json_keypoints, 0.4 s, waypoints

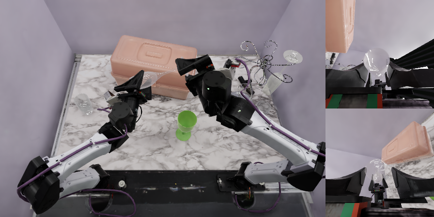R 307 -40 408, 98 17 -13, -4 -47 -88, 82. L 319 108 342, 99 -12 10, -4 44 90, 55. Camera -164 56 955, 50 -2 -87, -2 -100 2
{"right": {"points": [190.3, -59.9, 423.7, 309.5, -15.8, 452.5, 305.4, -63.3, 362.7]}, "left": {"points": [200.4, 122.8, 329.8, 317.4, 124.6, 375.8, 320.3, 91.4, 308.4]}}

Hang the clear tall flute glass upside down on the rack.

{"right": {"points": [190.4, -61.3, 433.3, 309.0, -19.3, 464.1, 307.1, -63.1, 377.0]}, "left": {"points": [200.7, 124.7, 331.5, 318.5, 117.3, 359.2, 319.7, 101.9, 328.5]}}
